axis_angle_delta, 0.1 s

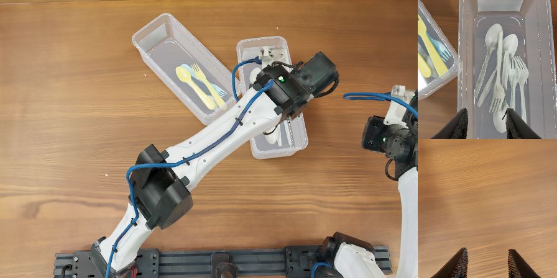R 271 -346 172, 50 -16 -85, -25 -97 4, 30. L 361 -107 177, 51 3 -86, 9 -100 1, 29. Camera 21 29 903, 31 0 -95, -2 -100 0

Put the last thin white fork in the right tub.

right position: 0.0 0.0 0.0; rotation: -0.34 -0.94 -0.01 0.1; gripper: 3.0
left position: -0.3 1.2 -0.7; rotation: 0.89 -0.01 0.46 1.8; gripper: 3.0
